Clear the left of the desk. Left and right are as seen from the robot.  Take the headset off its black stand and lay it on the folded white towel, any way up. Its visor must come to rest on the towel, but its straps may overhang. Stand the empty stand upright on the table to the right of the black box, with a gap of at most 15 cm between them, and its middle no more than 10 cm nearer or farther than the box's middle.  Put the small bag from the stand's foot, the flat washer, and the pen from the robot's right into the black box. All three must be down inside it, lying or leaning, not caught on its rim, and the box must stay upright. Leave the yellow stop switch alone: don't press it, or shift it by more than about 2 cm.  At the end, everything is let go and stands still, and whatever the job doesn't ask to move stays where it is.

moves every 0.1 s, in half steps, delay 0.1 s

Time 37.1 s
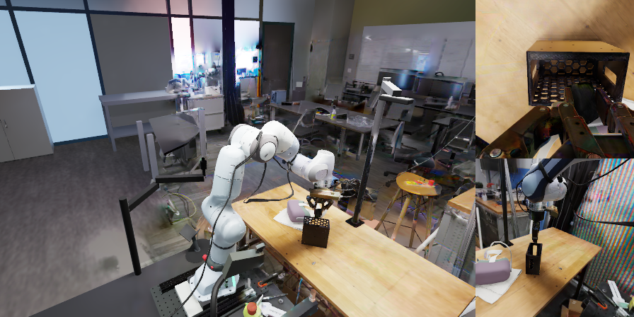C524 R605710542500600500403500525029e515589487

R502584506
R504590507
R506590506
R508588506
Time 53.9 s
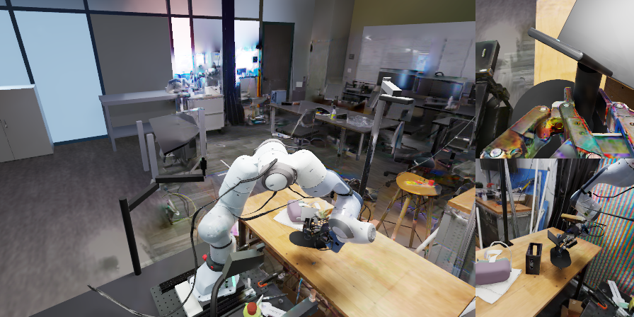C524 R588715516453552571586512549028e532598458

R607532460500530506490
R609536459500530506490
R610542457499530504490
R610548457499532504490
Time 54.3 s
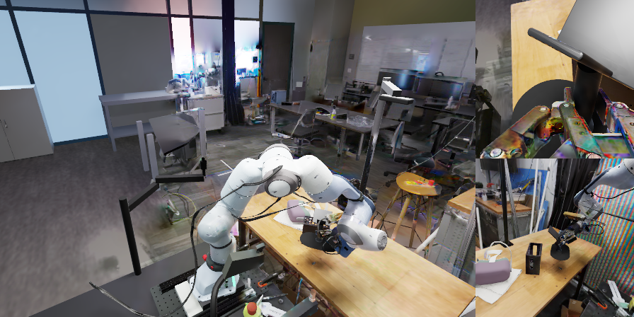C524 R601714511462551577592513537028e536602454

R610554455497532505490
R608558456498532507490
R605566454498532507490
R605572454497534505490
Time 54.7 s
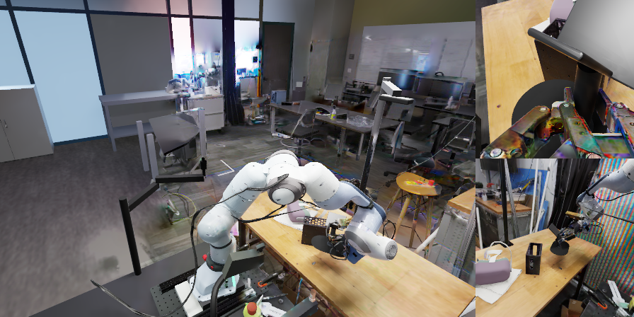C524 R616717506474550583597513522028e541607450

R601578454497534505490
R591592455497534505490
R581604458498532507490
R570608461498530507490
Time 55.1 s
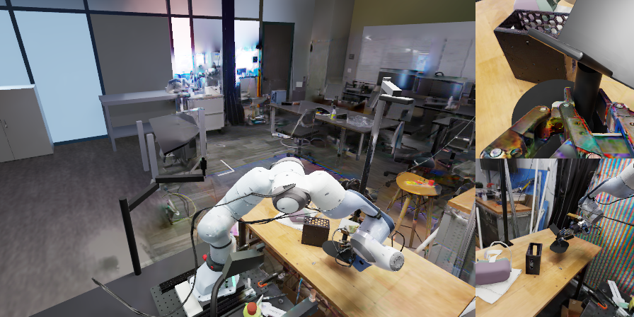C524 R629723501487550586599512507028e545613447

R551594469498522507490
R534592475495518506490
R522586478495514504490
R517582480492514502490
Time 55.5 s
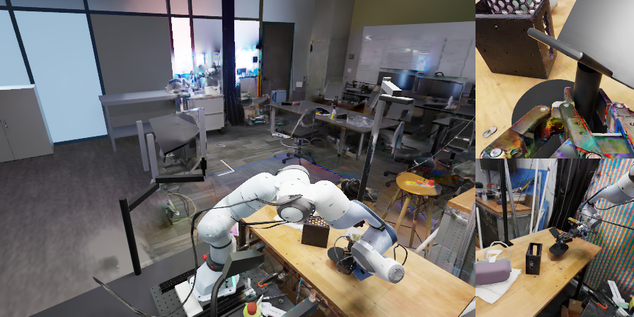C524 R634731500494549587599513500028e549618445

R511578482494512502490
R508568485494508502490
R504566486494504502490
R503564484494502500490
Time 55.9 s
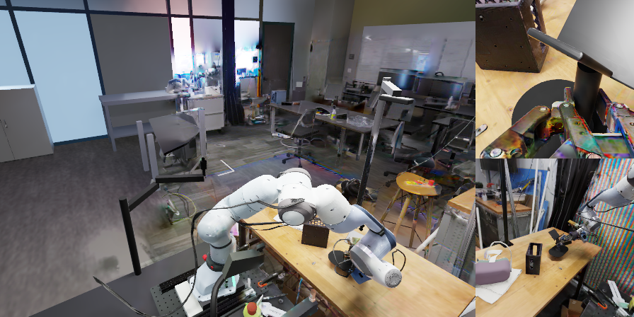C524 R635736499497550587599515495028e550621445

R505564484494502500490
R505566484494502500490
R506568486
R504568486
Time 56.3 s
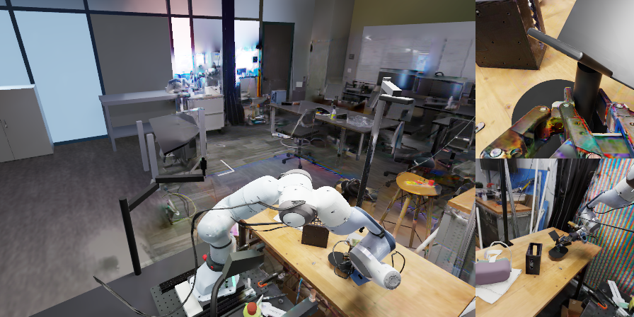C524 R635738499497550587599515495028e551622444

R504562486
R504558486
R504552486494500500490
R502550485493500498490
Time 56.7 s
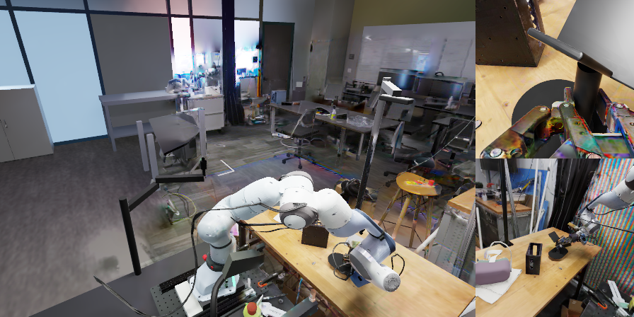C524 R635740499498549587599515494028e552624444

R502550485493500498490
R500550485494500500490
R498546488
R499534492
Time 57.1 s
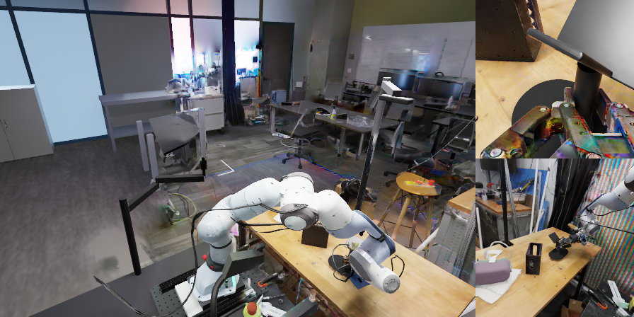C524 R636743498498551586599514494028e552625444

R501518496
R501506497
R499506498
R499506496
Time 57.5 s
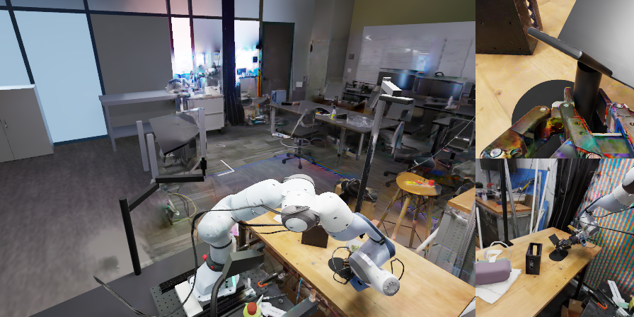C524 R636746498498551586599514494029e553627444

R497506497
R497506497
R497506497
R497506497
R497506497
R497506497
R497506497
R497506497498500501526
R497504497498500501526
R497504497498500501526
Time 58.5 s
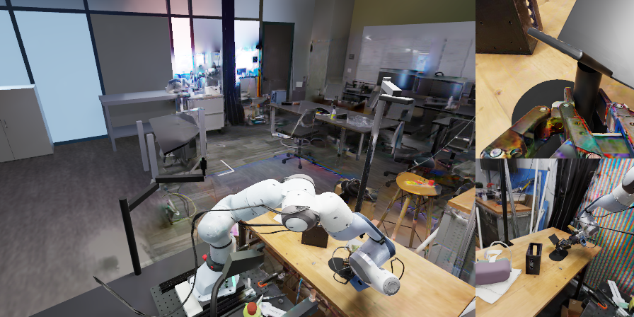C524 R636746497498552586599514494032e553627444

R499498503502502499518
R501478491504502501509
R505466475
R504456459
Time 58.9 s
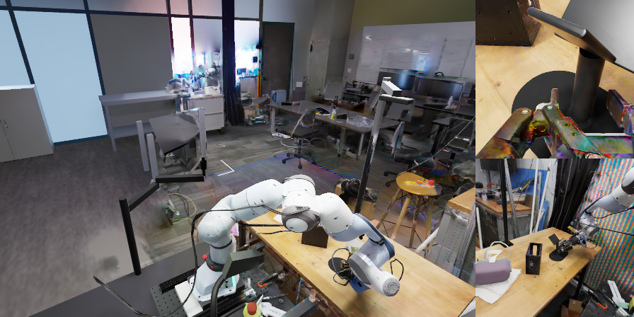C524 R636748496498553585599514494054e554627444

R501446449
R495440445
R493436444
R485432446505496503500
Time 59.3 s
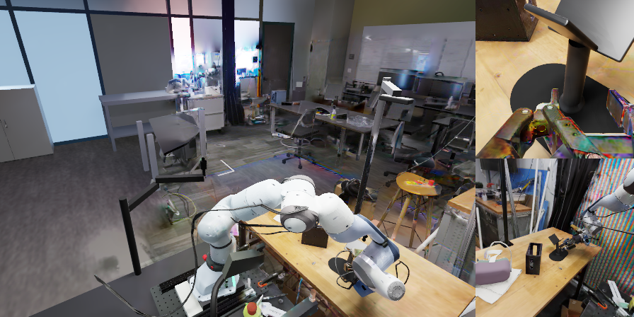C524 R637745489499554584599513493054e552626443

R479430448505494503500
R463424457505486503500
R449420466505482503500
R437418474504476501472
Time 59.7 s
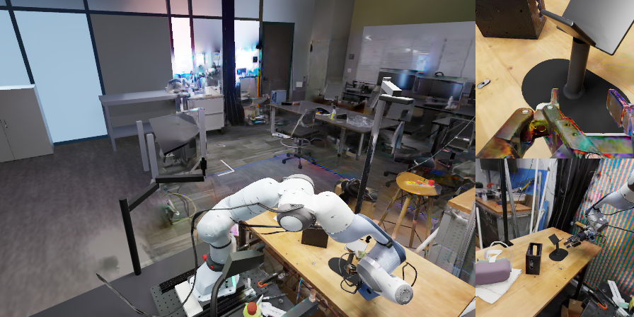C524 R635739481495553585599513498054e550624440

R430416478504474501472
R426416479506470498475
R422418479506470498484
R439436486506478498494
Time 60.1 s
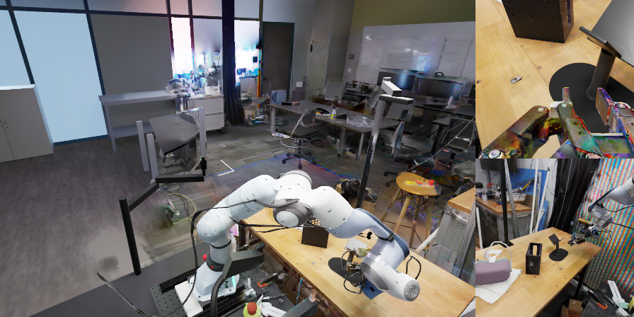C524 R627730477484553583598514511029e547620440

R457454490506488498500
R470468499506494498500
R473476502506496498500
R475478502506496498500
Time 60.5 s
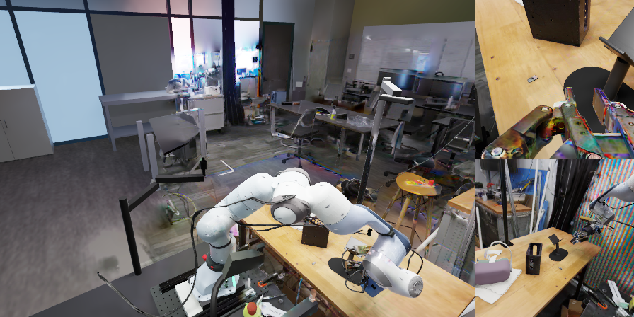C524 R624726475479553582598513517026e545617440

R475476502506496498500
R481478500
R487482500
R494488502
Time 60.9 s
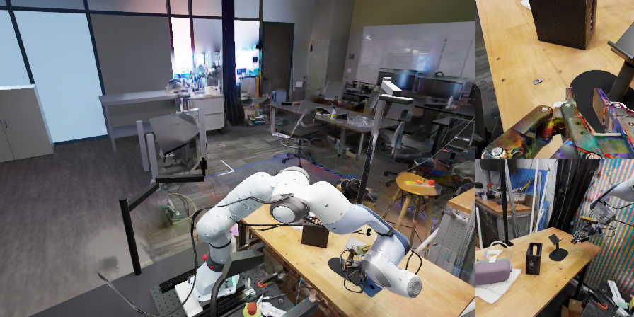C524 R621724475477552583597513519026e544616440

R499494504
R502498508
R504502505
R505502503
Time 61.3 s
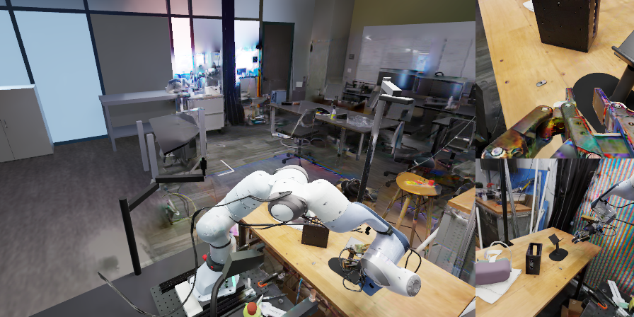C524 R620723475477552583597512519026e543615440

R506502500
R506502500
R506504500
R506504500
R506504500
R506504500
R499510503499498498500e503504501
R476524512497486497500e507502510
R441548521491466492500e512498525
R401572525486442488500e516496545
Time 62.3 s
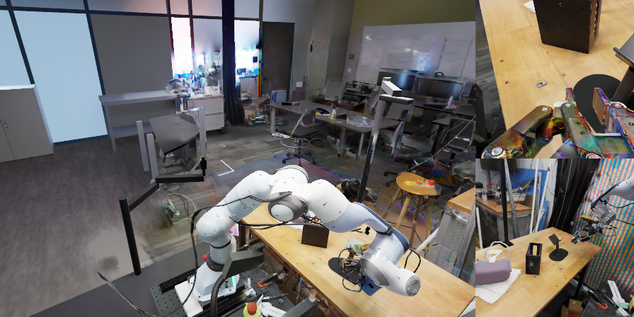C524 R619724476476551582597511522026e544615441

R365590526481420485500e521490567
R341598515480402483500e522486583
R326592494483390485500e518480597
R323576470489380485500e512476603
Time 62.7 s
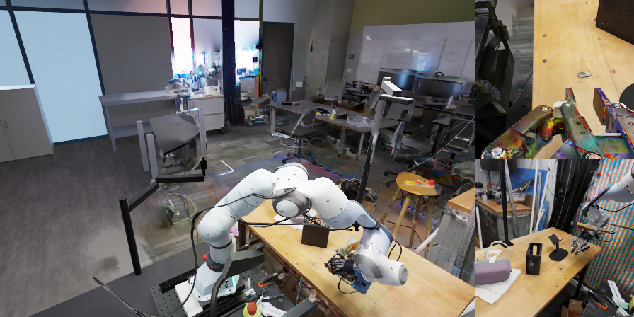C524 R597738481447559561578507562026e547615449

R329556445494376489500e501470604
R346532425500376494500e493466603
R368512414504380499500e485462597
R395498412507390502500e478462589
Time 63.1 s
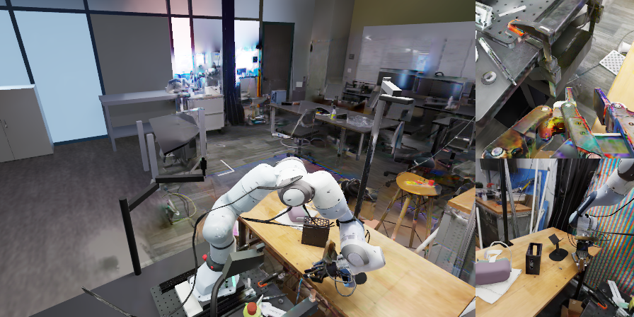C524 R575747475424561525535505593026e549614460

R419488416510404505500e475464575
R442482428508422506500e475468560
R464480444506446505500e476472543
R483482459503468501500e479476528
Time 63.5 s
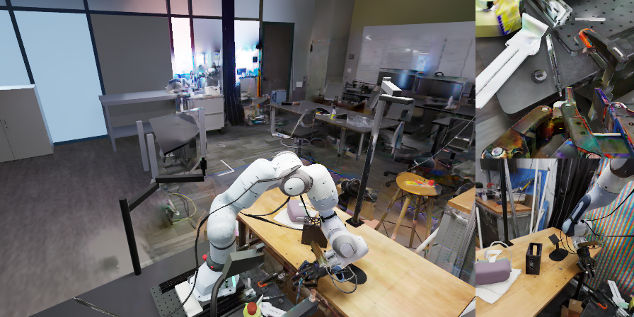C524 R562748465418556489487500599026e548611470

R495482470501482497500
R503484476499490496500
R504486480499492496500
R505486482497492497500
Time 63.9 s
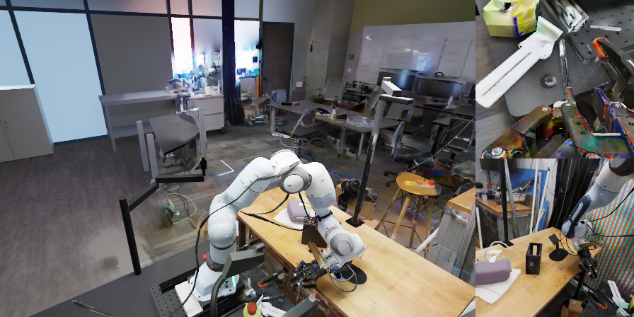C524 R561748464418556486482498598026e548610472

R503488484497492497500
R502488487497494497500
R500492494
R499494496
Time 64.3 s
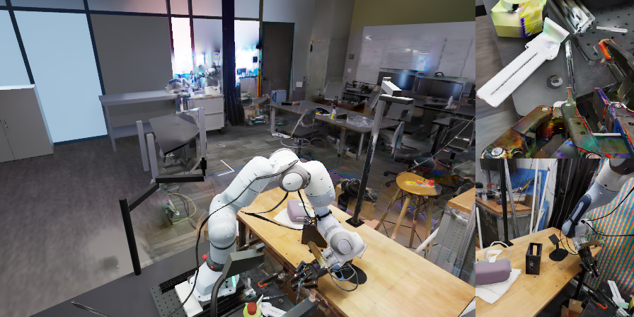C524 R561746462419557483480500598026e547609473

hold
hold
hold
hold
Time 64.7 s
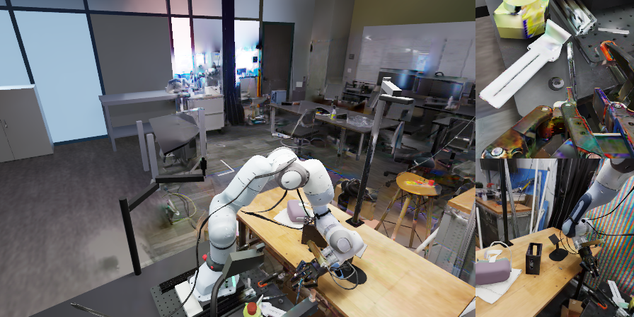C524 R561745462420557482479500598026e546608474

hold
R503504501
R503504501
R503504501
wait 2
R486520496
R470538493
R455554489
R443564485
R445558486
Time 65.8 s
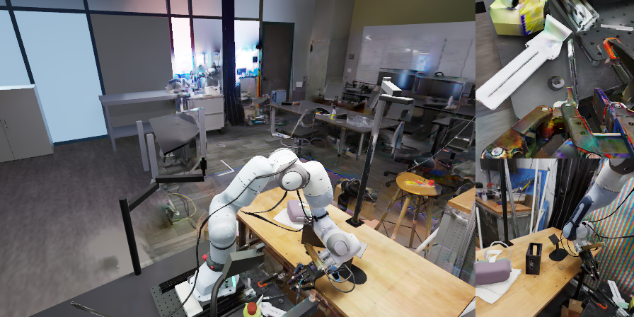C524 R557750461420558483479500598026e547610473

R452550488
R465536490
R477524493
R486514494
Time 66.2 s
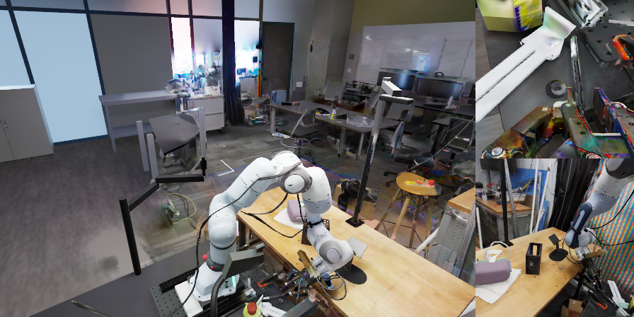C524 R550758460420557482478499598026e549612473

R492510494
R494506495
R496504495
R496504495
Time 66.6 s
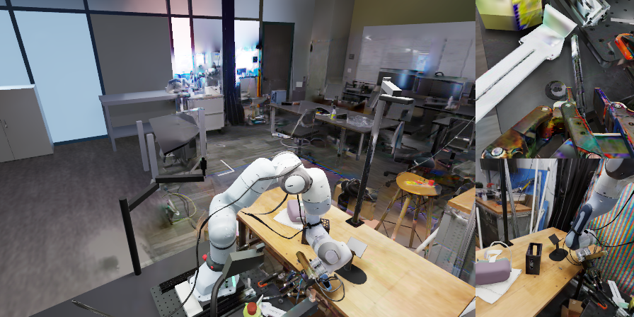C524 R550759459420557482478499598026e549613473

R497504497
R497502497498504501474
R497500499498504501474
R499500498498504501477
R501500502498502501487
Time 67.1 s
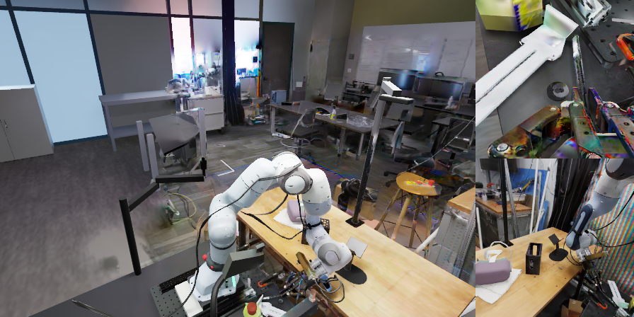C524 R549759459420557483479499598012e549613473

R501490504498502501490
R501480504498500501490
R502450506499500498490
R502422506
R502396512506496494490
R500380519515490489490
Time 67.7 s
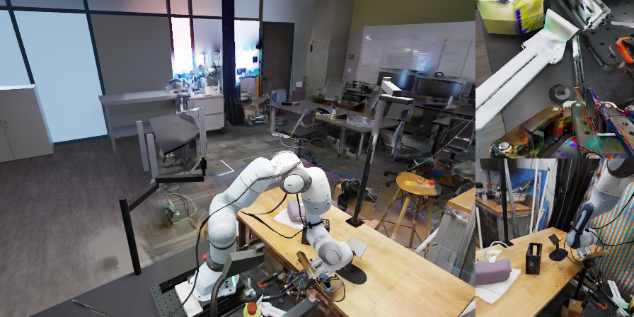C524 R550756458420558483479499598010e547610472

R498376528524484484490
R496374533531480480490
R492376536535478477490
R489380537536478476490
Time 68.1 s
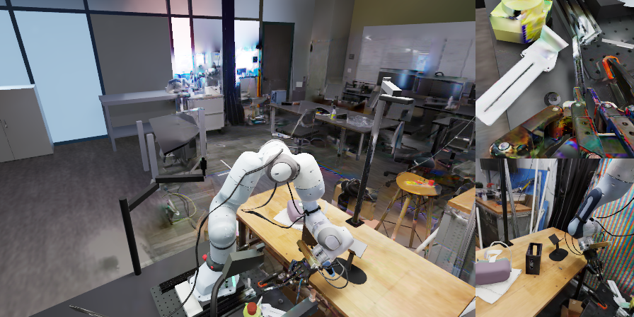C524 R553742461426565484472492596010e534598472

R487384540538480475490
R489388543538480475490
R490390543538480475490
R490390543538480475490
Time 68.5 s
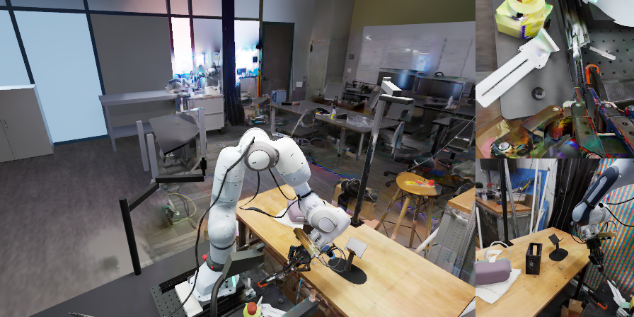C524 R554725466437577488459480589010e513587471

R489390543540478475490
R489390543540478475490
R489390543540478475490
R489392543538478475490
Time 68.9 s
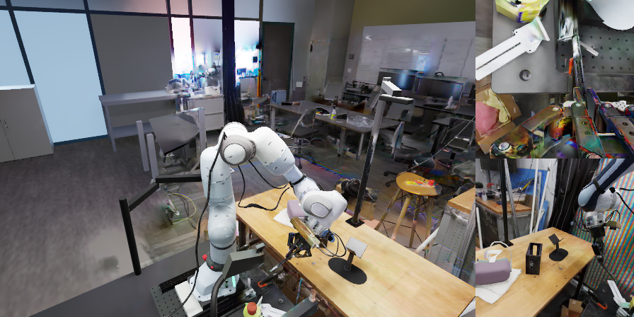C524 R555713470447584495448472581010e496583470

R490392543540478475490
R490394543540478475490
R488422535530484482490
R486450528522488489490
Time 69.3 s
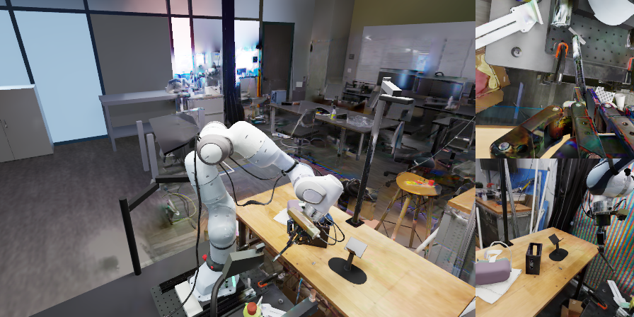C524 R556699474457590504437467570010e479582470

R484476524513492496490
R486490523511494501490
R488494523509496501490
R492492521509496501490
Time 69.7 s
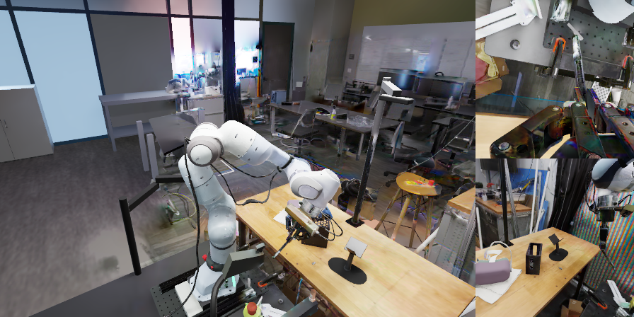C524 R555696474461592506434467567010e472583469

R493490517509498501490
R495490510
R497492505
R500494500
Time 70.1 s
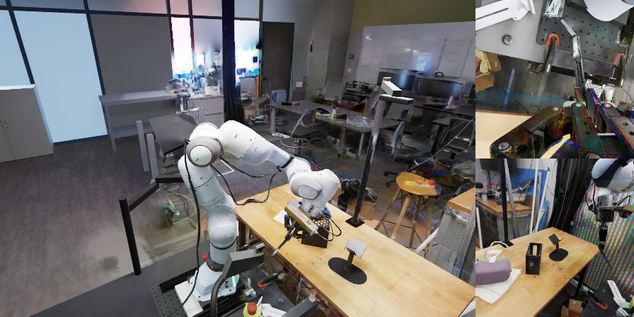C524 R554695477460591509433464565010e471583469

hold
hold
hold
hold
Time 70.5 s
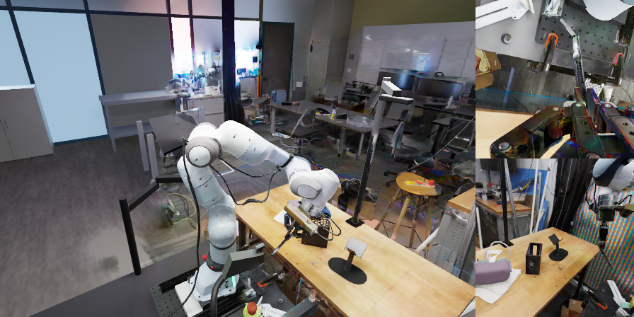C524 R554694477460591510433464565010e472583468

hold
R519500515501496497490e515498502
R564496557512490490490e543494503
R628490619525480480490e587490508
R687488688538470469490e636490520
R657496652528474476490e626490521
R672502691533472477490e654498535
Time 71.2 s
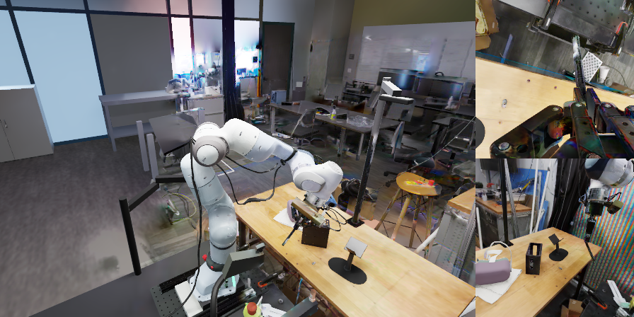C524 R568691494470593520423464554010e477582469

R680508724540470473490e668510548
R643510679531476480490e637512541
R637512694531476480490e639520548
R619514685529480480490e625526551
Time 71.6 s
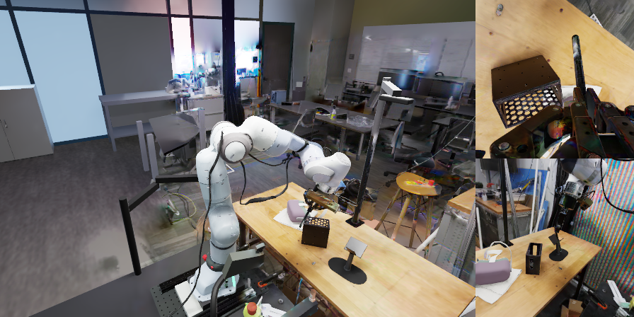C524 R589689523479592533413467536010e494582473

R601512659528484483490e604526543
R570514604517490488490e575520531
R545516551508494493490
R531514518
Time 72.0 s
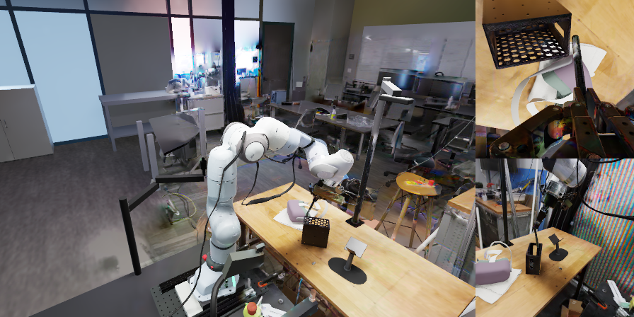C524 R600689545482588543408469525010e506585478

R523510505
R518508503
R518510503
R513510502
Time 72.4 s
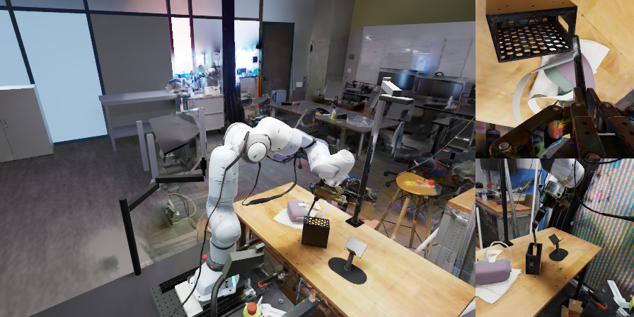C524 R602689546483588544408470524010e508585479

R511510501
R506506500
R503502501
hold
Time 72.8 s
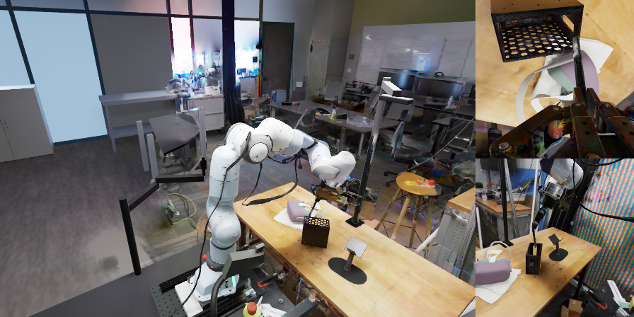C524 R603690546484588544408471524010e509586479

hold
hold
hold
hold
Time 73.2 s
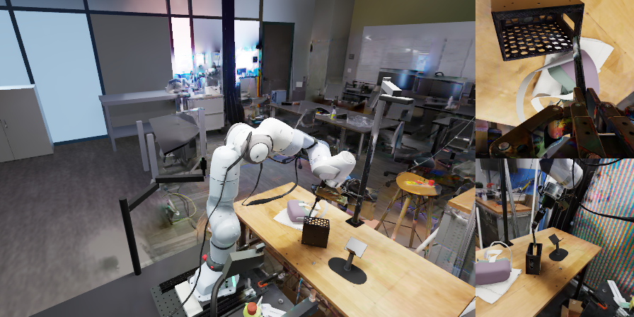C524 R604690546484588544408471524010e510586479

hold
R499528498
R497558499
R497586499
R495606497
R495612497
R496610499
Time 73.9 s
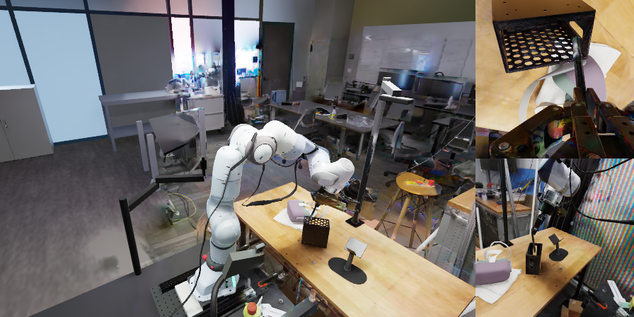C524 R604701546484588544408471525010e514588481

R496606499
R496604499
R496592499
R496580499
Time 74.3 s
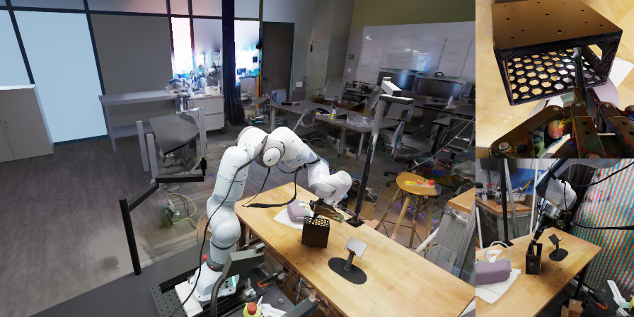C524 R604716546484588544408470525010e521591483

R496560499
R496544499
R498526501
R498512501
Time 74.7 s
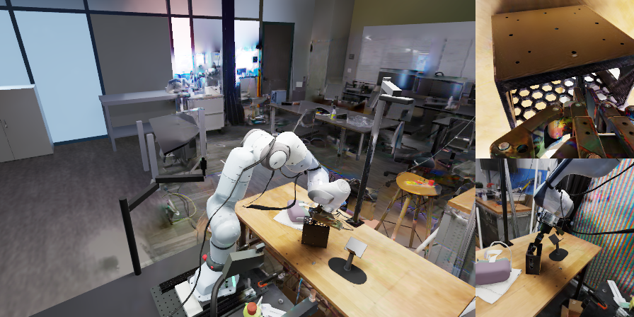C524 R604725546483588544408470525010e526594485

R498506501
hold
R498502501500500500514
R498502501500500500512
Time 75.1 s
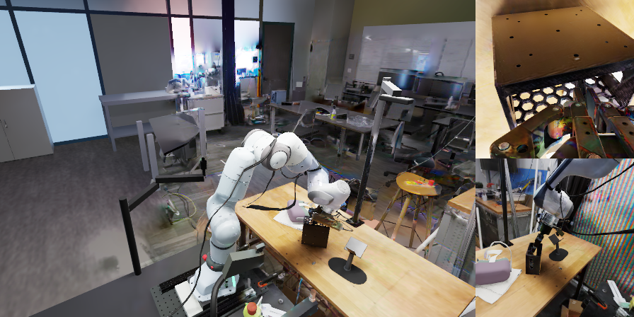C524 R604726546484588544408470525010e527594485

R498502501500500500512
hold
R498474501
R497448499
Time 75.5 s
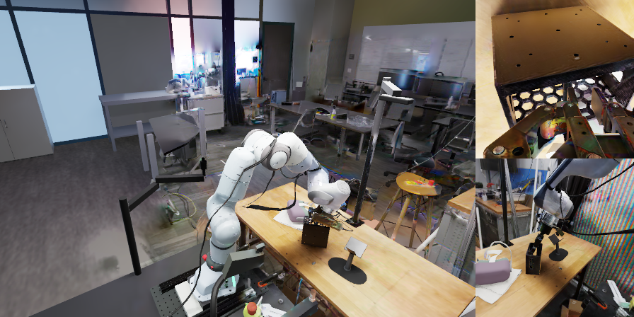C524 R604726546484588544408470525022e526594485

R497420497
R494398494
R487394473494510506513
R484398450488518510513
